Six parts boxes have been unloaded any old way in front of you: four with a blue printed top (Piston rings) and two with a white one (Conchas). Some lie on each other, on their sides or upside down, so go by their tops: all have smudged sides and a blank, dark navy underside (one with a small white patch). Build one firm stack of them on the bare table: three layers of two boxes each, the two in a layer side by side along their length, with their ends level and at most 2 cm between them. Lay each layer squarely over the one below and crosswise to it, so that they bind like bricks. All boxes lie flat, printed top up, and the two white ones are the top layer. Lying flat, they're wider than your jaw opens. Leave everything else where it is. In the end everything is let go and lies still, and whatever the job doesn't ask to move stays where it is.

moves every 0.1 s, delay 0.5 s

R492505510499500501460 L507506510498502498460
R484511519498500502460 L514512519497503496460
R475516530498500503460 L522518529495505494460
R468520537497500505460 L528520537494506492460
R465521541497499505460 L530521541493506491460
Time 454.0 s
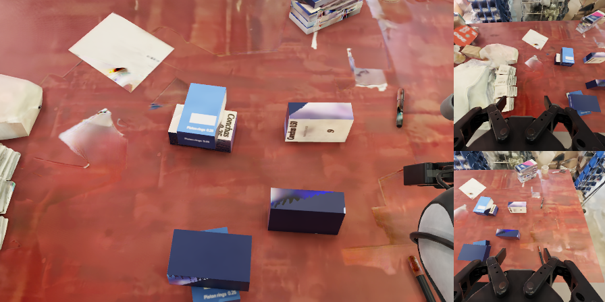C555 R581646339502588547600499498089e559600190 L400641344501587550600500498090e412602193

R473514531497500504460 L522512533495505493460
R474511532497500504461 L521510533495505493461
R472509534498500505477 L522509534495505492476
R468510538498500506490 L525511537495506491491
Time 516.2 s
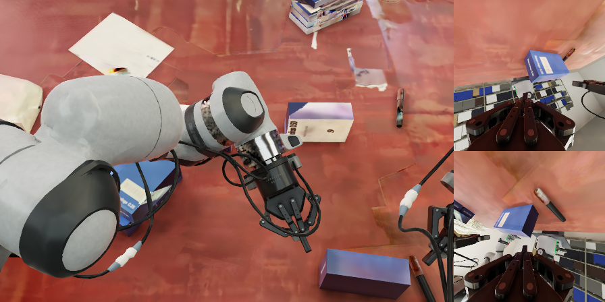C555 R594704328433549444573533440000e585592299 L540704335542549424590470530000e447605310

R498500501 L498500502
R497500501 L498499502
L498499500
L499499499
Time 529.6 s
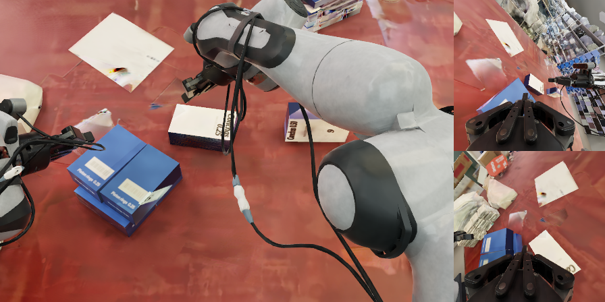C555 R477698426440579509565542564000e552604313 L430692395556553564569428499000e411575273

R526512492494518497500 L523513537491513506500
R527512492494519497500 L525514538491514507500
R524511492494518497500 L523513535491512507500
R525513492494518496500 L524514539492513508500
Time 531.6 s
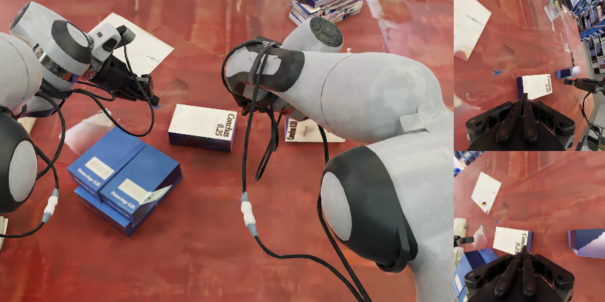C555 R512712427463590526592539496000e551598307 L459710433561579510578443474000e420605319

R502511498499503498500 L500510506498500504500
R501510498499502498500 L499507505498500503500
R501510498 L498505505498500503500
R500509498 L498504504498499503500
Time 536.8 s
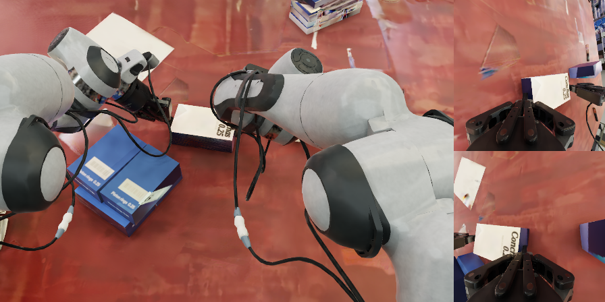C555 R508731426466591524593537493000e549607315 L466731435558581505579445474000e422618327

R460441489500502502500 L520443474498504497500
R453448478500505502500 L513451465497507496500
R447448469500508502500 L506453459496510496500
R441455464501509502500 L501460456496512496500
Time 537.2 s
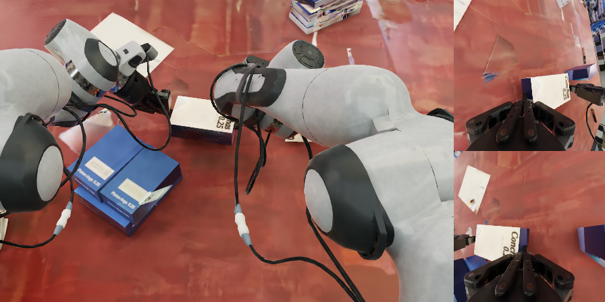C555 R507724429465590526592538491000e549605313 L466723437558581507580446473000e422615326

R440460462502510502500 L499467455497514496500
R445468467503510502500 L503476458498514495500
R447474469503511502500 L504482459499514495500
R447477471503511502500 L504486460499515495500
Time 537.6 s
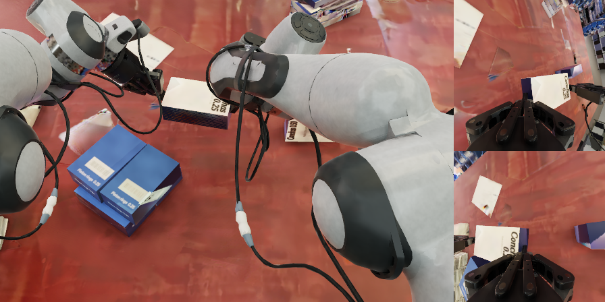C555 R503706425466590527591538487000e548595303 L462705434557582506579446470000e419605319

R451479477504510502500 L506488463499514495500
R449479478504511502500 L504488462499514495500
R448479478505511503500 L502488461499515495500
R451479481505511503500 L504489462499514495500
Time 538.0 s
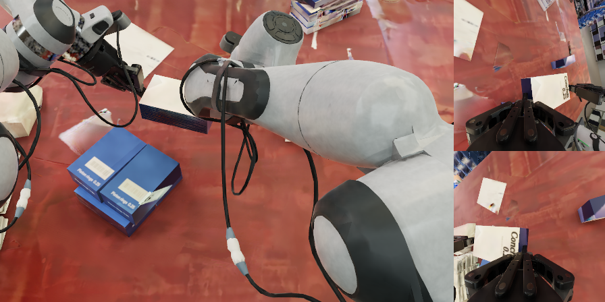C555 R492697413469591529590538477000e546588293 L452696426557582499576446464000e415599315

R451479482505510503500 L503489462499514495500
R453479486506510503500 L505490463499514495500
R456480490506509503500 L507490465499513495500
R460480494506508504500 L509491468498512495500
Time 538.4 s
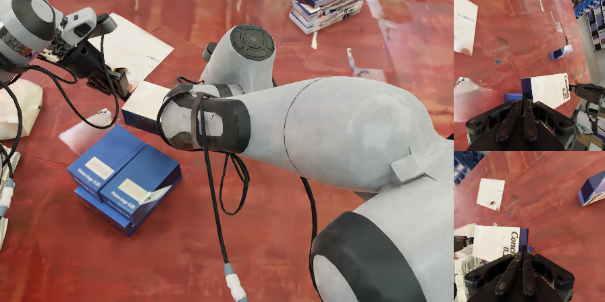C555 R484695402474591531587536468000e544584286 L445694420557582492572446456000e413597312

R467481502506505504500 L515493472498509495500
R471485506506504504500 L517497475498508495500
R473488509507503504500 L519501477499507495500
R473490509507503504500 L519503477499507495500
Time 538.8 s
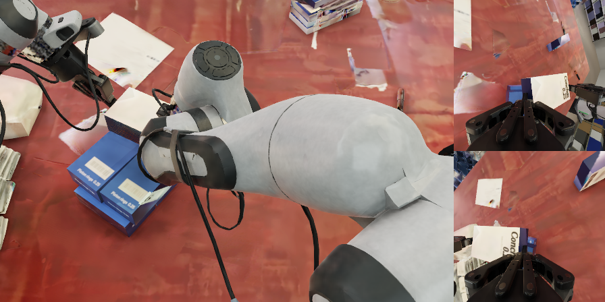C555 R475694393478592533584535459000e542583281 L438693414556582487568446450000e410595311

R472490510507503504500 L518504477499507495500
R472490511507503504500 L517503477499507495500
R472490512507503504500 L517503478499507495500
R472490513507503504500 L517503479499507495500
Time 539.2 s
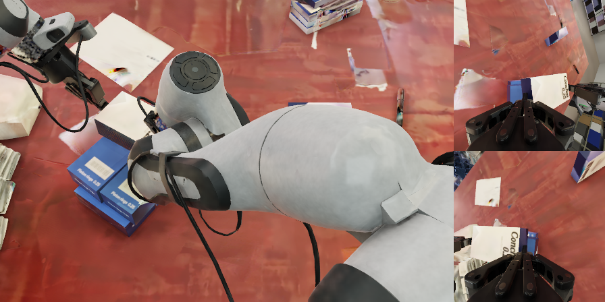C555 R471693389479592533583535455000e541582279 L436692411555582484566446447000e410595310

R473490514507502504500 L517502479498506495500
R475489517507502504500 L518501481498506495500
R476488519507501504500 L519499482498505495500
R477487520507501503500 L520499483499505495500
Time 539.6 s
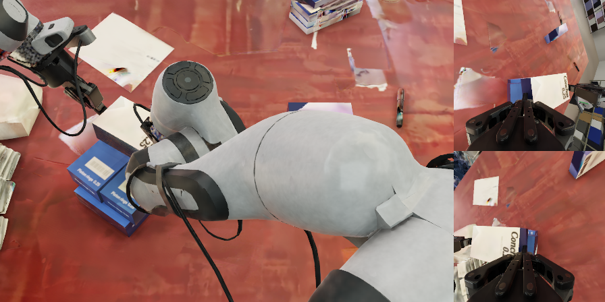C555 R470695386480592534581535453000e540582278 L435694409555582483564446445000e409595310

R478487521507501503500 L521499484499505495500
R478487521507501503500 L521499484499505495500
R478487521507500504500 L521499484498504495500
R478487521507500504500 L521499484498504496500
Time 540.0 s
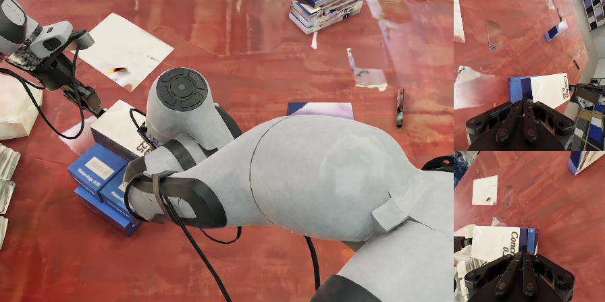C555 R468696384480592534580535452000e540582278 L434695408555582482563446444000e409595310

R478487521507500504500 L521499484498504496500
R476496522507500503500 L522508491499504495500
R473505524507500503500 L523518498499504495500
R472512525507500503500 L524525502499504495500
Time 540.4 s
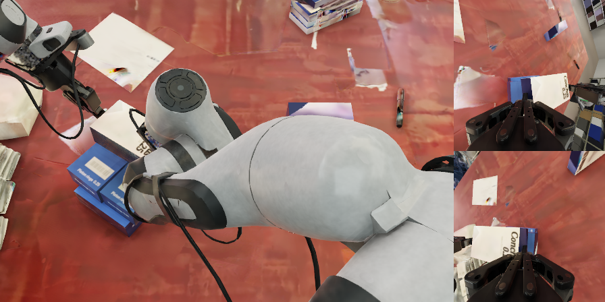C555 R468696384481592534580535452000e539582278 L434695408555582482563446444000e409595311

R471515526508500503500 L525529506499504495500
R471512525507500504500 L525525505500504495500
R471507524507500504500 L525520504500504494500
R471502523506500505500 L524514502500504494500
R471498522506501505500 L524510500501504494500
R472497521506501505500 L524507499501503494500
R472497521506501505500 L524507499500503494500
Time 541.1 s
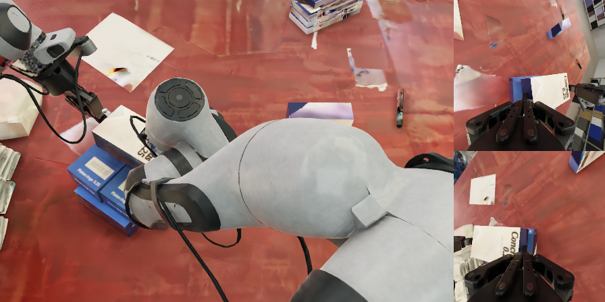C555 R468703385482592535581534452000e537584280 L434703409554582481563445445000e409598313

R483502514506500505500 L512507507500503494500
R493506507506500504500 L500507516500503494500
R497508505505500504500 L497507518500503494500
R506500495502501501500 L493500518502502497500
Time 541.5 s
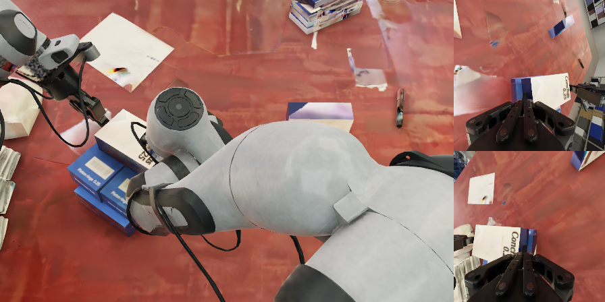C555 R468705386482592536581535453000e535585281 L434705410554582481562446444000e409600315

R515491487499501498500 L489492517505501500500
R517484486499502497500 L491488513506501501500
R515464489 L495471509505501501500
R510448493 L499456506504501500500
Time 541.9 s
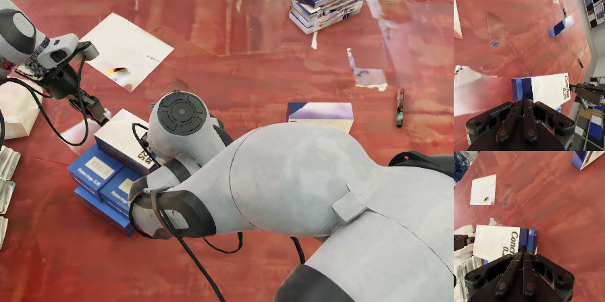C555 R468706386480590538580538454000e535585281 L433706411555581479561444444000e408601316

R519439502501498501500 L513446506505499498500
R531436509502496501500 L525443507506497497500
R542453514503493501500 L535459507507495496500
R549471517504492501500 L543475506507493494500
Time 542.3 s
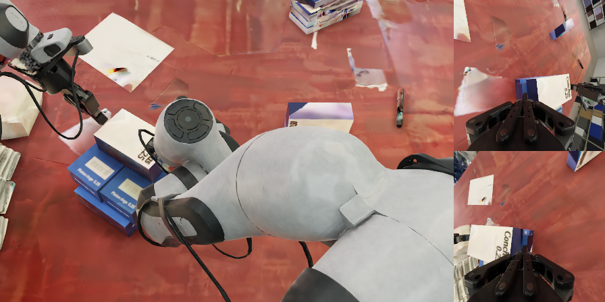C555 R472706383482591538581535453000e537584279 L430704414555582481562445444000e407602317

R549486517503492501500 L547490506507492493500
R534494513502494501500 L538500504506493494500
R531497515503494502500 L537503504506493494500
R530497517504493503500 L538503505507492494500
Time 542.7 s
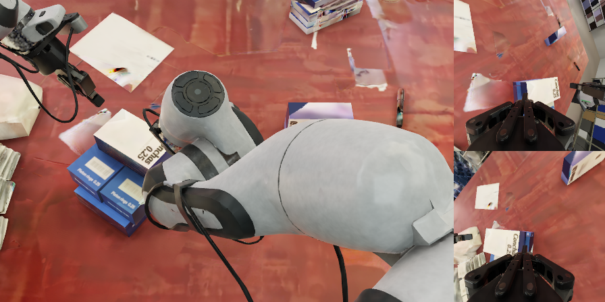C555 R479688385481590539582536455000e547578273 L433686416555582486562448441000e408597312

R536498520505492503500 L541501506508491493500
R531496518505494502500 L534501504507492494500
R533496519505494502500 L534501503507492494500
R534497519505494502500 L535502504508492494500
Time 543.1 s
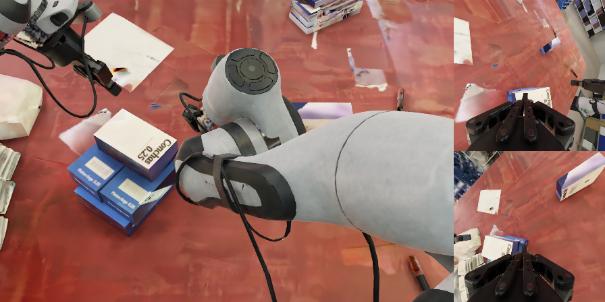C555 R493685388479590538585536461000e554576270 L444684418558581493563449441000e410593308

R538498521505493503500 L539503505509491494500
R532497519505495502500 L532503503508493495500
R534498520505494502500 L533504502508494496500
R534500521505494502500 L533504504509494495500
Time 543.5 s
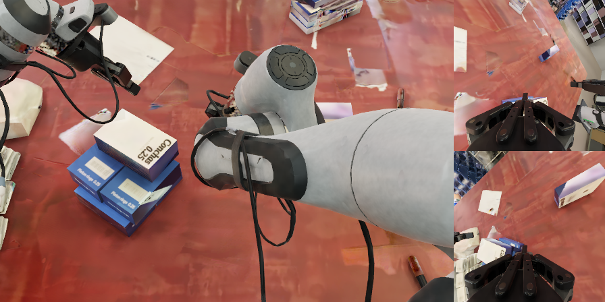C555 R502686392476589539587538467000e555576270 L453685420562579500564450442000e412592306

R539503523505492502500 L537505505510493495500
R532503522503494501500 L529505503509494496500
R533504525503494501500 L530506502509494496500
R533503529504494501500 L530506503509494496500
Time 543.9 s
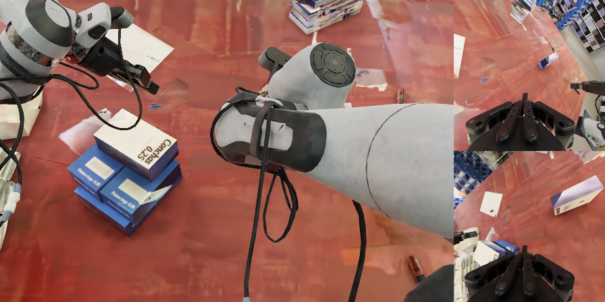C555 R513687396472587540588540474000e557576271 L463686421564576509567450444000e415590304

R536504534505493501500 L534507504510493496500
R530504532504495501500 L527506503508494497500
R532505534504495501500 L528508503508494498500
R533506535505494501500 L530510505509493498500
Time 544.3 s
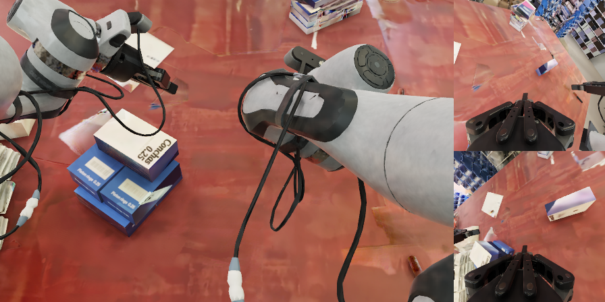C555 R525688399467586540589543482000e559576272 L474687423566573518568452445000e418590303

R538506537505492501500 L534512507510492497500
R532505534505494501500 L527513506508494498500
R534505535505494501500 L528516506507494499500
R535506536505494501500 L529517508508493499500
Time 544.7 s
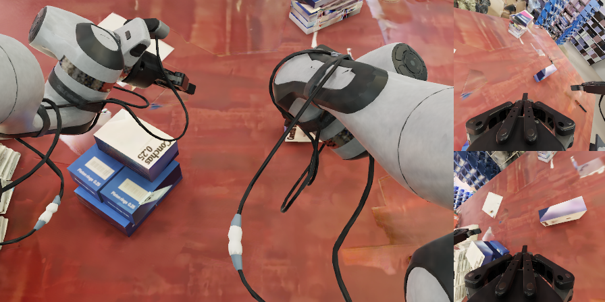C555 R535690403463584540589544488000e559577275 L484688424567569526569453445000e421590303

R538507538505493502500 L533516511509492498500
R532505535505494501500 L528515510508493499500
R535507536505494501500 L530516512508493499500
R536508537506493501500 L532516514508492499500
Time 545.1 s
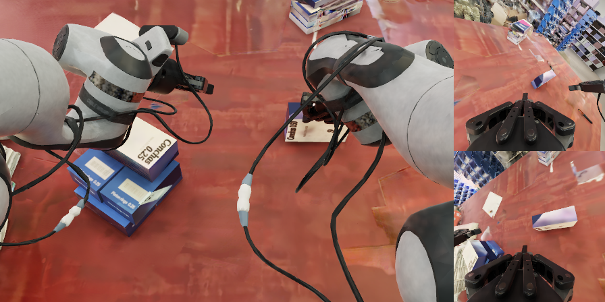C555 R545692407460583539589546494000e559579280 L493689424567566534571455445000e424590303

R539508539506492502500 L536517516509491499500
R533507536506494501500 L529517514507493499500
R536508537506494501500 L531520513507493500500
R536509538506493501500 L532521514507492500500
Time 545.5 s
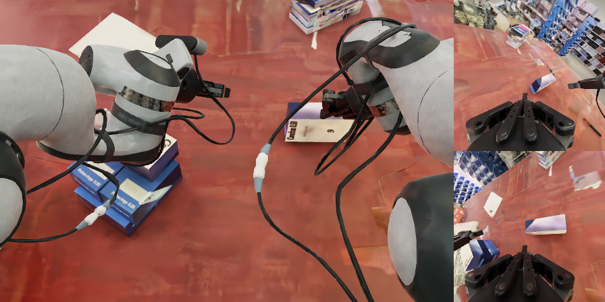C555 R556694411456581538588547501000e561582287 L503692425566562543573458446000e428593306

R537510538506492501500 L534522514508492501500
R533509536505494501500 L530521512506493502500
R529511535505495501500 L526524511505494503500
R522512533505495500500 L519525510504494503500
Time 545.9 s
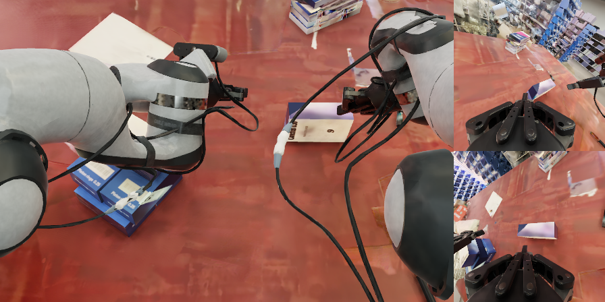C555 R566696416451579537587549508000e563586294 L514693426566556551575460447000e432597309

R517512531505495500500 L515524509504494503500
R514511529505495500500 L513523508503495503500
R512509527505496501500 L512520506502496503500
R510507526505497501500 L510519505502497502500
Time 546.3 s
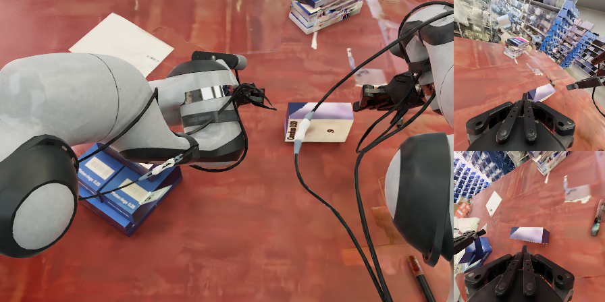C555 R576699421448578535585551514000e566591301 L524696428564551558577462449000e439602312

R509506524505497501500 L507518505502497502500
R508505523505497500500 L507518504502497502500
R507505523505497500500 L507517504502497503500
R507504523505497500500 L508517503502497503500
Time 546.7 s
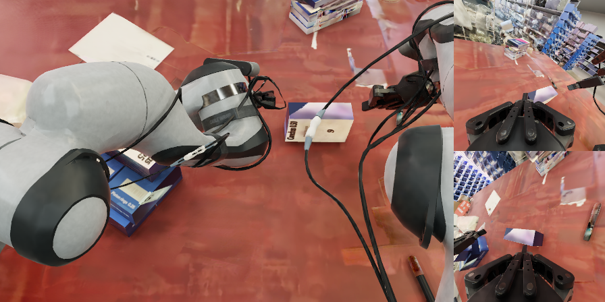C555 R581702423446577534584551517000e568595306 L528699430561549562579464450000e445606312

R505503522505498501500 L506515502502498503500
R503502521505498501500 L504514501501498503500
R501502520505498500500 L502513501
R500501519505498500500 L500512502
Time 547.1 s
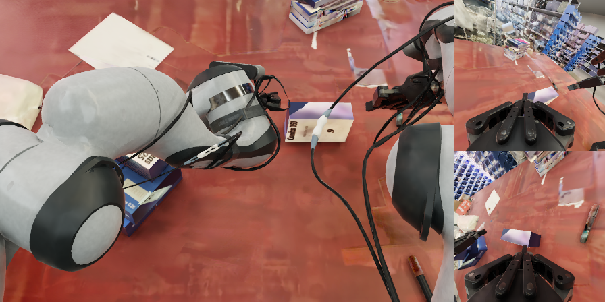C555 R584704425445577533584551519000e570597308 L530701431561548563580464451000e448609312

R499501518504498500500 L499512502
R500500518504499500500 L499513501
R501501516503499500500 L500512500
R501502511 L501509500
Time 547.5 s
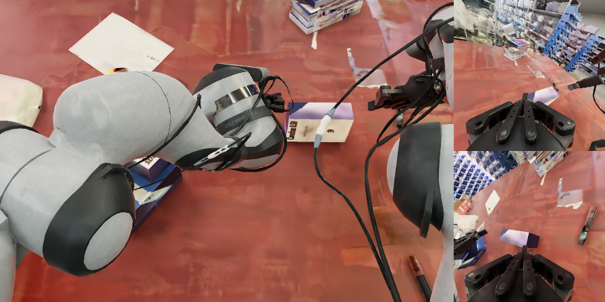C555 R585705426445576533583552520000e570599309 L532701431560548564580465451000e450610312

R502501506 L501505500
R502500502
R502498499 L498498500
R501497498 L498498500
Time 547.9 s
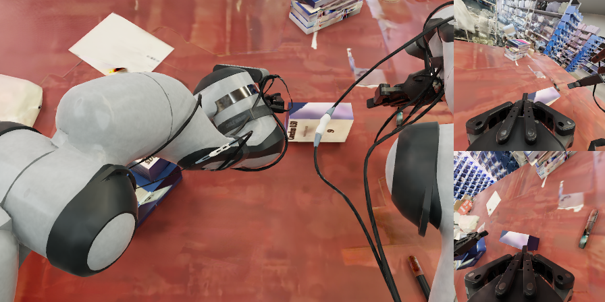C555 R585705429444575535583551522000e570600311 L531703431559548565581466452000e451611312

R500497498 L498498500
R499498498 L499499499
R499498498 L499499499
R498498498 L499499499
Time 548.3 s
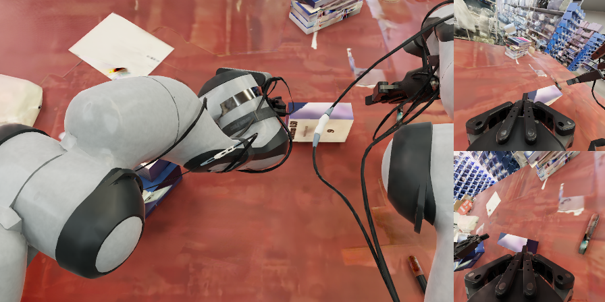C555 R585706431444575535583551523000e571602312 L532705431558549565582467452000e452612312

R499498498 L499499499
R498498498 L499499499
R498498498 L499499499
R498499498 L499499499
R499499498 L499499499
R499500498 L499499499
R499500497 L499499499
R499501497 L499499499
R499501497 L499499499
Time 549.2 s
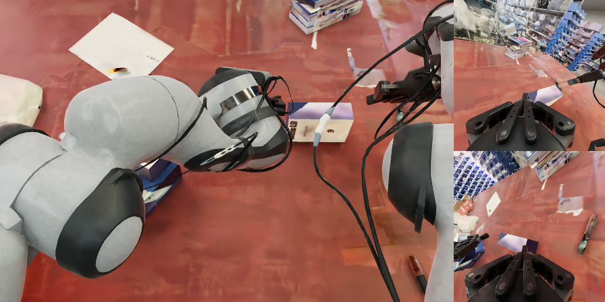C555 R585705431444575535583551523000e571602312 L532705432558549565582467452000e452612312

R499501497
R499501498
L499500498
L500501498
L500501498
L500500498
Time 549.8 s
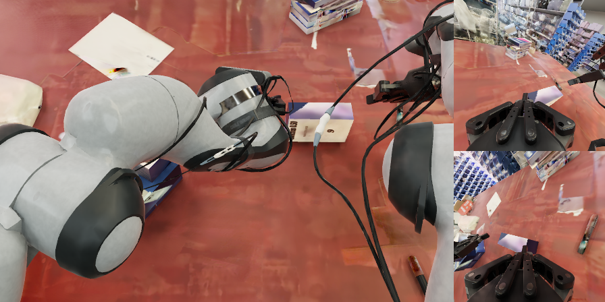C555 R585705431444575535583551523000e571601312 L532704432558549566582467453000e452612312

hold
hold
hold
hold
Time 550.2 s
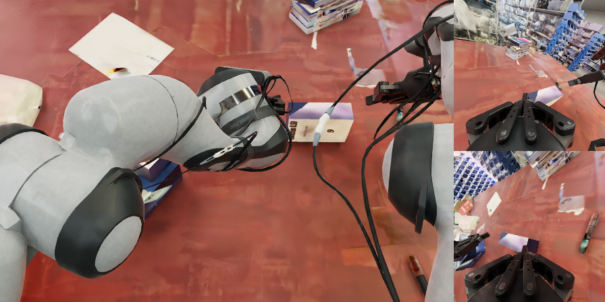C555 R585705430444575535583552523000e570601312 L531705432558549566582467453000e452612312

hold
hold
R501513500 L500514501
R500527500 L500527501
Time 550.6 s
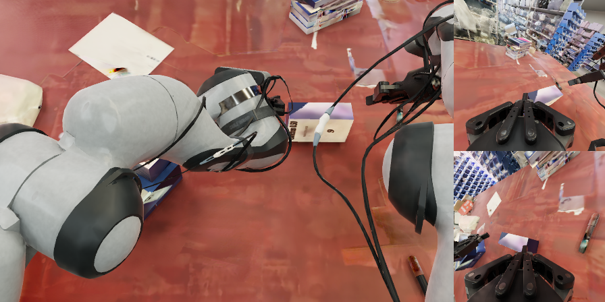C555 R585705430444575535583552523000e570601312 L531704431558549565582467453000e452612312

R500539502 L501539502
R499548505 L501547505
R499554509 L503552508
R500555511 L505553510
R499546513 L509544511
R498536515 L514534513
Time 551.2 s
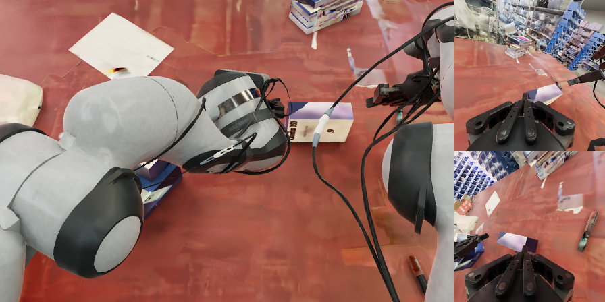C555 R585707429444575535583551522000e570602312 L531707431558549565581466453000e452613312

R494522516503499501500 L520521512503500500500
R490512516503499502500 L524512511503500500500
R481504515503499503500 L530504507503500500500e523526494
R474500513503499504500 L535500504503500500500e524524492
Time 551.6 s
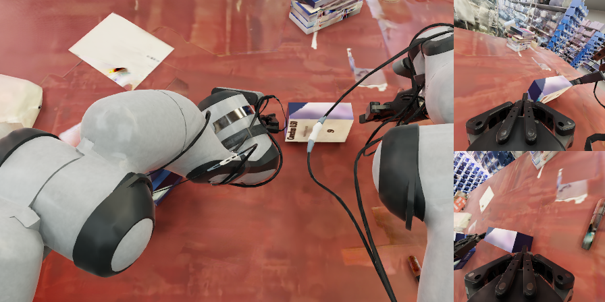C555 R584722428445577534584550521000e570607316 L530721430559550564581465453000e454618315

R467499511503498504500 L540497500502501499500
R461497509502498505500 L544496496501502498500
R463488507502498505500 L539488498501502497500
R464478506501497506500 L538479498501503497500
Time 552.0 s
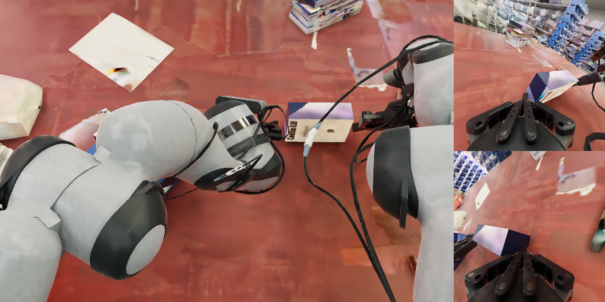C555 R580729429445576534584550522000e569610319 L534727431560549564580465452000e457624316

R463457504501497506500 L537458496501507494500
R462437501500497507500 L536439493501510492500e495476491
R457424495498497507500 L531427488499515488500e481461492
R456438492497497508500 L529441484499513489500
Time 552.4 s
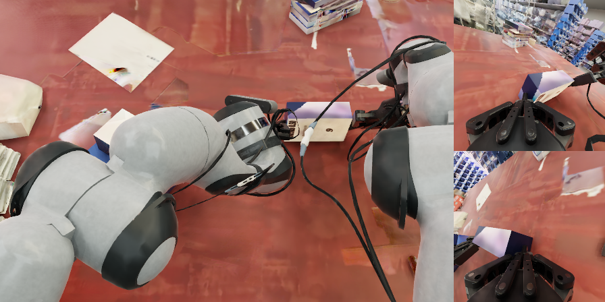C555 R578729430446576535584550522000e569610319 L537727431559549564581466452000e460626315

R452440486495496508500 L525443476497516487500
R444446479491497509500 L517446469494518488500
R438444475488498509500 L510444464491520487500
R441457479490498508500 L513456467492516490500
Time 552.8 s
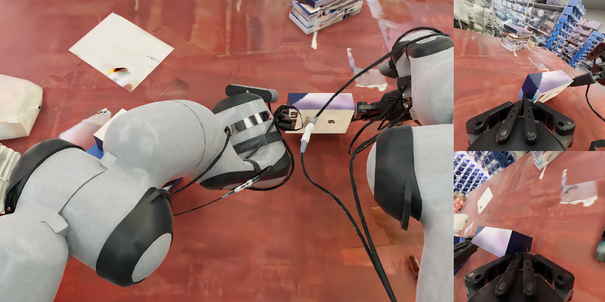C555 R579721433447576538585548522000e569607317 L538718434561549563579465450000e458623315

R434458475488498509500 L506458463490513493500
R430461470485500509500 L501460459487512496500
R439471475487499508500 L510469462488510496500
R436472476487500509500 L506471463488510496500
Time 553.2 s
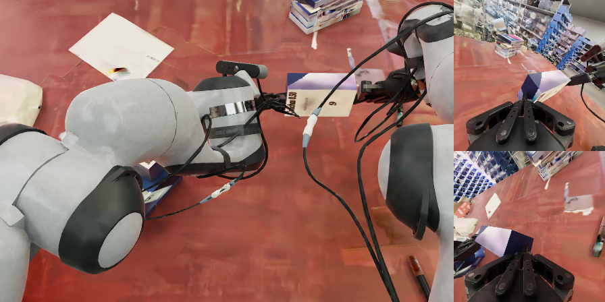C555 R575702430446576536584552518000e568597308 L534701433572545553569456443000e449611313

R434474475486500509500 L503474464487510497500
R434477476486500509500 L504477465487510497500
R430476475485501510500 L499476466486510498500
R427475474484501510500 L496477466485510498500
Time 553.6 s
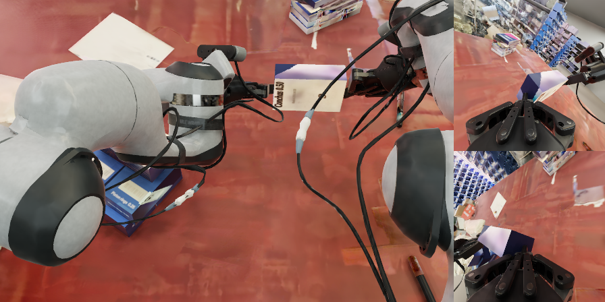C555 R566694425444577531582555511000e566592302 L526693430576547545565450443000e442602310

R431476476485501510500 L499478467485510498500
R430476475485502510500 L496479467484510499500
R428476474485502510500 L495480467484510500500
R432477476486502509500 L498482469485509500500
